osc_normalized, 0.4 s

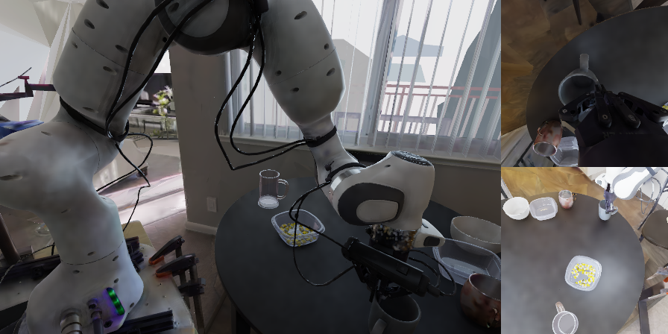R 506 -326 109, 0 0 -100, -16 99 0, 8. Camera 21 -518 611, 53 76 -38, 82 -57 1

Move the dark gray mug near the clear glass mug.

[-0.001, 0.001, 0.006, 0.000, 0.000, 0.000, 1.00]
